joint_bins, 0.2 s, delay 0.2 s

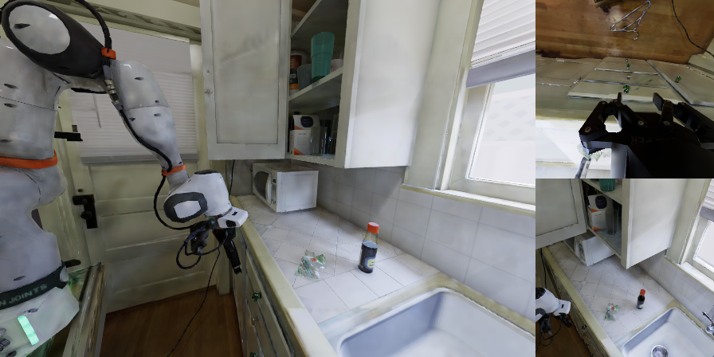R joints -16 14 0 -151 0 179 -2, 462 -134 1, 21 -6 -98, 24 97 -1, 72. Camera 216 -617 415, 62 76 -19, 78 -63 1

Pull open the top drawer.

128 144 126 135 127 140 129 208
